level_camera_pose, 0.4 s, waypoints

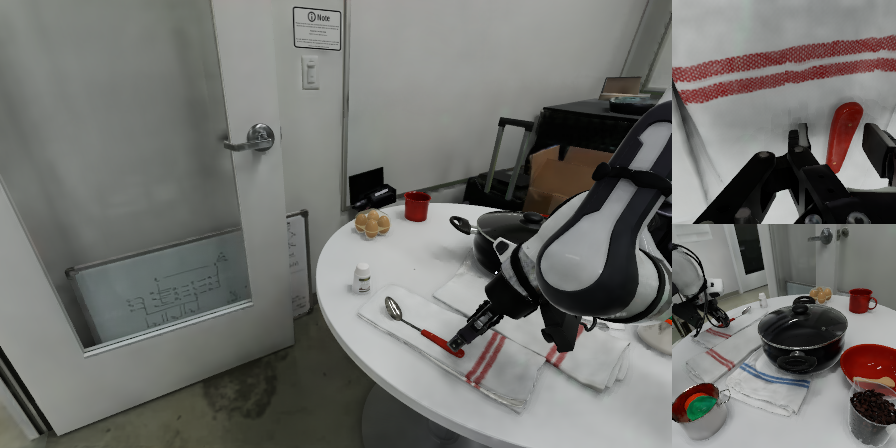R 236 472 447, -44 89 10, -66 -24 -71, 41. Camera 500, 1 46 89, 100 -1 0
R559618362456589510434476429041

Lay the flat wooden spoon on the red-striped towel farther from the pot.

R581595381467594507423477441040
